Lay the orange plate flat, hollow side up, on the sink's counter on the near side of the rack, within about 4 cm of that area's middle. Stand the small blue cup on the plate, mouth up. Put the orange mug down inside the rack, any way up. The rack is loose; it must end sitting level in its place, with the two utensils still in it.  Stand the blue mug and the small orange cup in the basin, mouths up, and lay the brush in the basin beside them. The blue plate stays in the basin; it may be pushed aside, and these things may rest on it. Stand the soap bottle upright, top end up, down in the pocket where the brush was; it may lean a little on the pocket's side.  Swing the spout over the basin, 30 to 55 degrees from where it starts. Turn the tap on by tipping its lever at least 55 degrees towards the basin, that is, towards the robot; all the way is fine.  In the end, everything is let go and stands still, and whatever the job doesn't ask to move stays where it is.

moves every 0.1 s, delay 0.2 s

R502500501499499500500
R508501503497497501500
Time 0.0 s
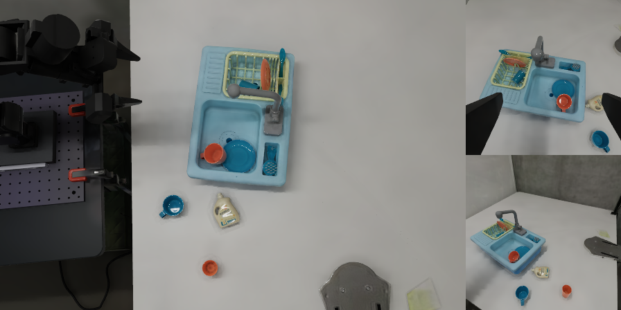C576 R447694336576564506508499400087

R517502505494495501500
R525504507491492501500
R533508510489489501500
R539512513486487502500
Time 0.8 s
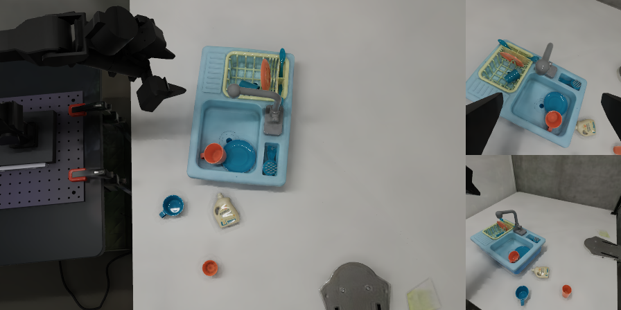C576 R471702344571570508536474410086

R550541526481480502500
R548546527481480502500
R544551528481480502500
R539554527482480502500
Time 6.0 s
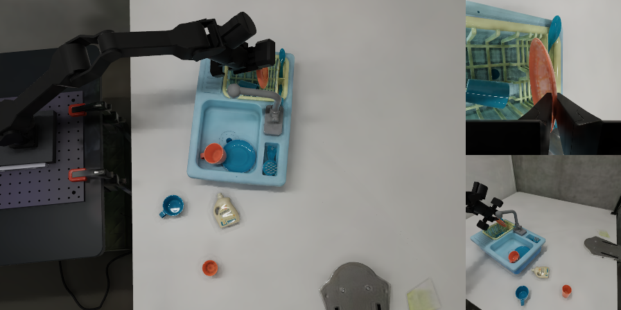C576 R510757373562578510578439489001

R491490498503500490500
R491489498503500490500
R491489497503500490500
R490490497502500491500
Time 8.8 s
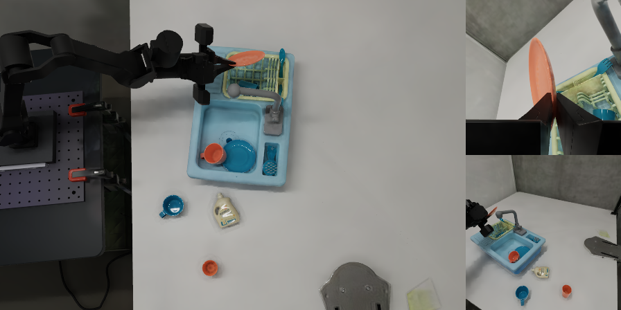C576 R494742368592533519485577438001

R500498500531510506500
R500499500510503502500
hold
hold
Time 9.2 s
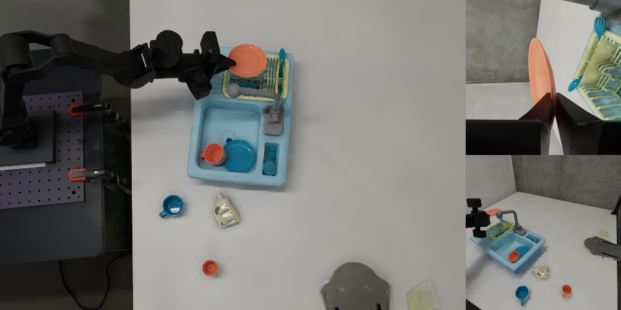C576 R494742368592533518470593481001

hold
R501498501
R501498501
hold
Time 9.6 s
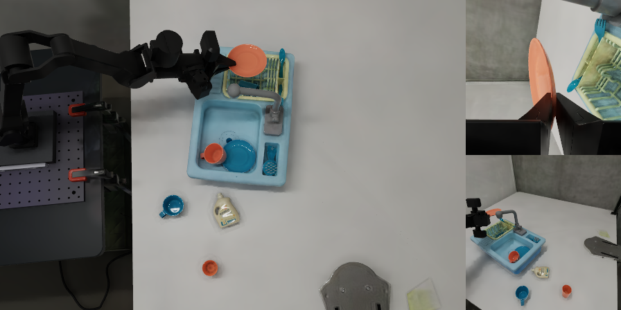C576 R494742368593533518470594481001

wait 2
R499503501
R495512506501500500500
R489523511503501500500
R482533516504502500500
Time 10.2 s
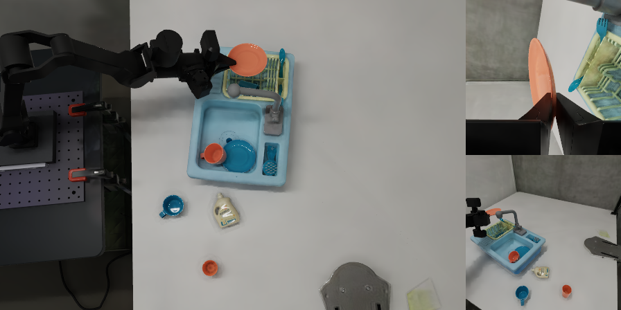C576 R494743369593532519471594481001

R476538518505503499500
R472539517505503499500
R467538514505503499500
R466535511505502499500
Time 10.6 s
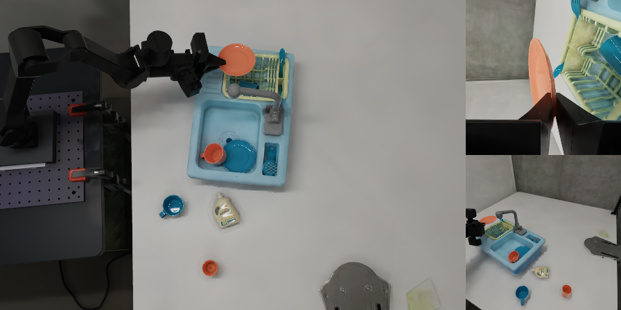C576 R485757376594530518472595488001

R466530508506502499500
R470524505505502500500
R476517502504502500500
R485509500
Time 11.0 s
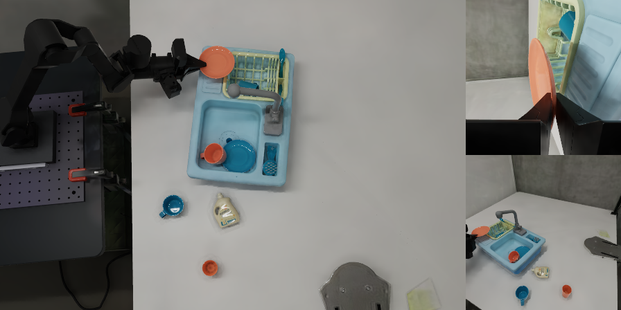C576 R471768380595528517473596496001

R494504499
R499502500
hold
hold
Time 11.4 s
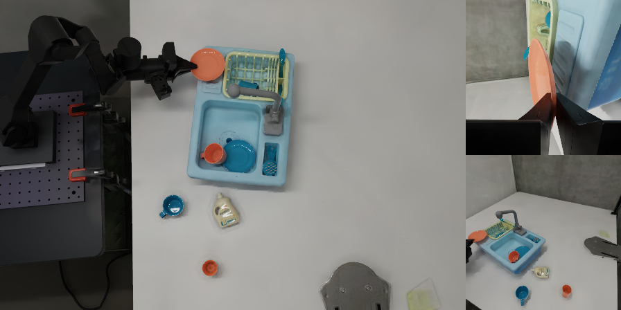C576 R468770380595527517473596498001

hold
R501505499
R501509499
R501510498
R500510499
R500507500
